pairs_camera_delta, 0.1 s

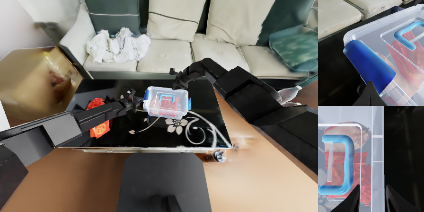R 100 -125 663, -54 37 76, 14 -85 51, 32. L -110 -43 654, 66 -35 67, 70 62 -37, 0. Base. Camera 696, -1 -50 -86

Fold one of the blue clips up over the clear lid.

R: position x=+31 y=+12 z=-3 rotation rx=+0.1 ry=-0.7 rz=+2.6 grip=-7 | L: position x=-2 y=+0 z=+2 rotation rx=-0.2 ry=-0.2 rz=+0.0 | base forward=+0 left=+0 turn_left=-0.1
